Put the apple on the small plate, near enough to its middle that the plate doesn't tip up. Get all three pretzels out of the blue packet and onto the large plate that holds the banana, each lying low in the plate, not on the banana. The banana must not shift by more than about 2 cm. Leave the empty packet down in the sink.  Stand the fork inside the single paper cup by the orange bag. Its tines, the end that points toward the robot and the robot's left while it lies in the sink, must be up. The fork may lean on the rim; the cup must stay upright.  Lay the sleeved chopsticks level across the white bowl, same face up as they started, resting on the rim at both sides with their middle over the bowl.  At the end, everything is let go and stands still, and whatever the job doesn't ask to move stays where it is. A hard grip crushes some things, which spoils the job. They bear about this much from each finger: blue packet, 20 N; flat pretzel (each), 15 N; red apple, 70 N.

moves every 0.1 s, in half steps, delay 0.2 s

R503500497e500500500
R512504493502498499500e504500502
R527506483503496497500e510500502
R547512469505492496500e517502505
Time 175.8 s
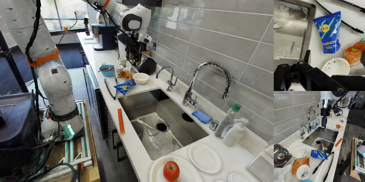C535 R494595468480597516442475577088e420493385

R569518454505488493500e523502507
R587524439506484492500e532504508
R600528426507482489500e538504508
R611532415506478488500e543506509
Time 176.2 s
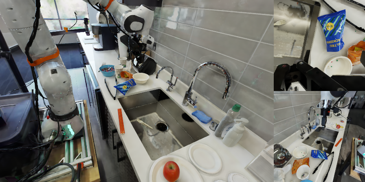C535 R500597464481597518439474575088e421493385

R620534400506476488500e549508509
R625536388504474486500e553510508
R628540372505472483500e558512505
R630544358503470482500e561512502
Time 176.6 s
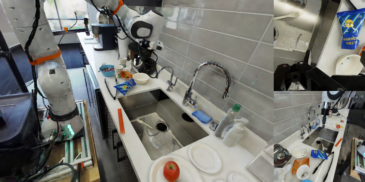C535 R514602451484597520432475569088e426493385

R626546344500468482500e562514501
R619548329499466483500e564516497
R611548317498464481500e566518493
R602550306496464483500e565520488
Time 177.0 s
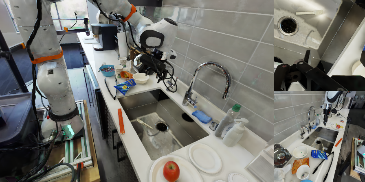C535 R531608429489597520422479559088e434495384

R591552298493464482500e566522483
R577552290492464484500e563522480
R563550286490462485500e561524476
R549548288489462486500e558524473
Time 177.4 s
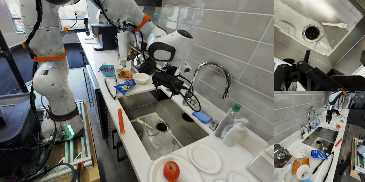C535 R545616399495598518412487546088e441497382

R536546288487462490500e554524471
R523542293485464491500e552524468
R513540301487466493500e547524469
R504536311487466493500e543524467
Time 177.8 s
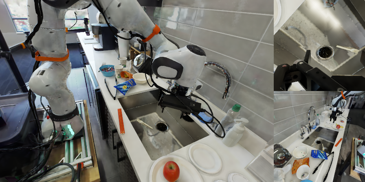C535 R550624366498599513405495531088e449500378

R495532323486468496500e539522468
R490528338487470497500e534522469
R486524356487472497500e530520473
R486520375489474499500e527518476
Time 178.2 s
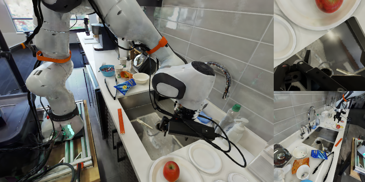C535 R548630338500600507402499517088e454503373

R488516396490478500500e522516480
R493512418492482499500e517514483
R499506442494486499500e514510489
R504502463494490499500e509508492
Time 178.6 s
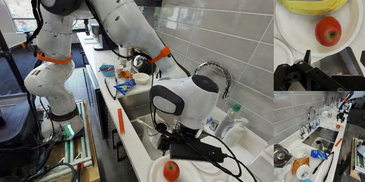C535 R544633321499600502400499507088e456505369

R508498478497494500500
R509496485497494500500
R510496487
R508498488
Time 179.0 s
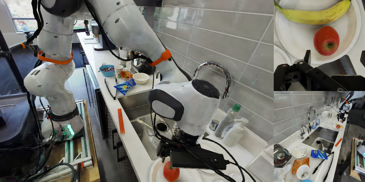C535 R543634316499600501400499505088e458505368

R508498488
R507498489
R504500492
R502500496
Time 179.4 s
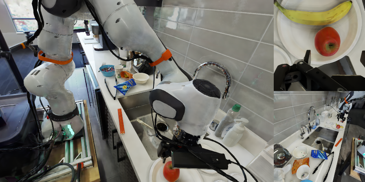C535 R544633316499600500400499503088e458506368

hold
hold
hold
hold
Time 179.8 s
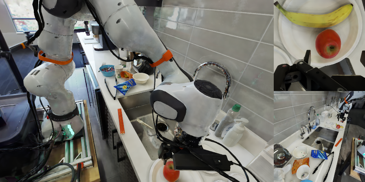C535 R544634314499600500400499502088e458506368

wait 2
R501524507
R503550516
R505574519
R507584518
R504570515
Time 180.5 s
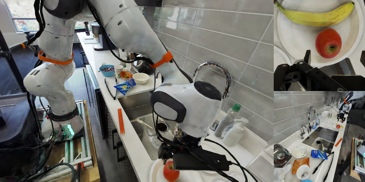C535 R544636316499600500400499501088e460507368

R502560509
R503548503502504496500
R503540503502504493500
R504536502502502493500
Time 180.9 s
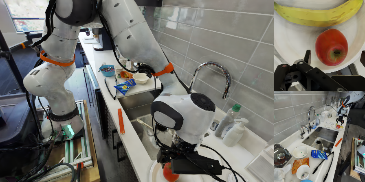C535 R544647317497600499400497501088e465511368

R503526503502502496500
R501522504
R504520505
R505520503503502495500
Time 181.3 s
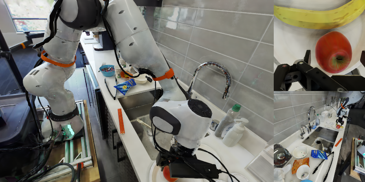C535 R544652317498600499400498501088e468513367

R505522503503502495500
R506522501502502496500
R506518501
R507512502
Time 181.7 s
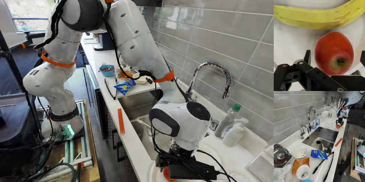C535 R544654318498600500400498501088e469514367

R508506501501502494500
R508502501501504494500
R507502502501504494500
R504502502
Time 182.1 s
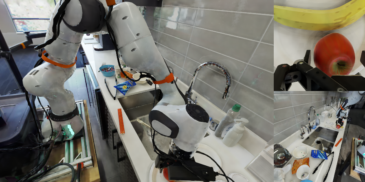C535 R544656317498600499400498501088e470515367

hold
hold
hold
R497500503
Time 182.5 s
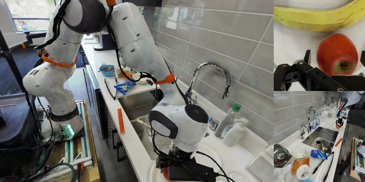C535 R545656317500600500400500503088e470515367

R497500503
R497500503
R497500503
hold
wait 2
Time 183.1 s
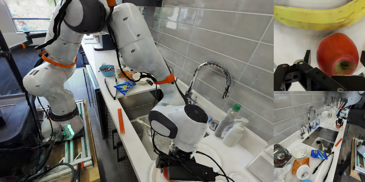C535 R545657318500600500400500503088e470516367

R499496498500500500460
R499496498500500500460
R499496498500500500460
R499496498500500500460
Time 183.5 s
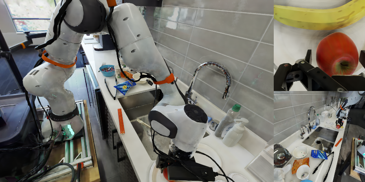C535 R545657318500600500400500503079e470516367

R500496500500500500460
R500496500500500500460
R500496500500500500460
hold
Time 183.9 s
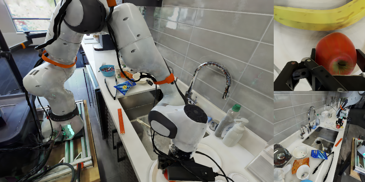C535 R545657318500600500400500503070e470515367

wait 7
R498452501
R498408501
R497414503
R491434505
R487468506
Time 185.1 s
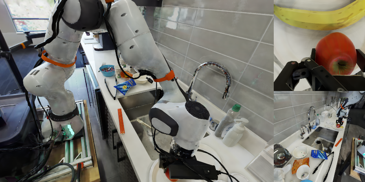C535 R546651317501600499400501502070e468514368

R483494504501502507490
R484506503501502507490
R487506500499502508490
R492504499
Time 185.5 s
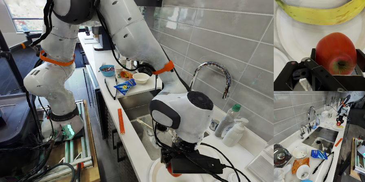C535 R546644318502600501400502502070e464510368

R497502497
hold
R503500497
R506500498
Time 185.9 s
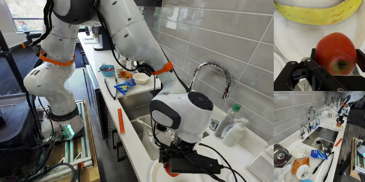C535 R544645318499600500400499503070e464510368

R506500498
R506500498
R506500498
R503502497
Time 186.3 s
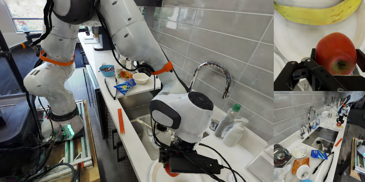C535 R544645318499600500400499503070e464510368

R503502497
R500504497
R500504497
R525504508
R549502519
R574502530
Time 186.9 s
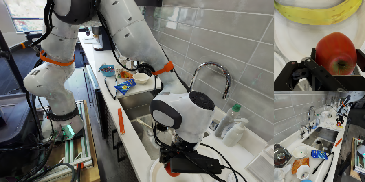C535 R545645318499600500400499503070e464510368

R586504539
R590506541
R590508538
R590508535
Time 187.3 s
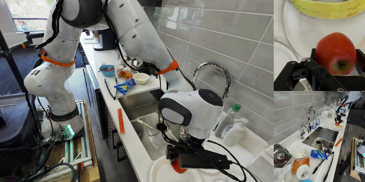C535 R554644322499600500400499503070e468513369

R589508533
R592508534
R592508534
R593508535
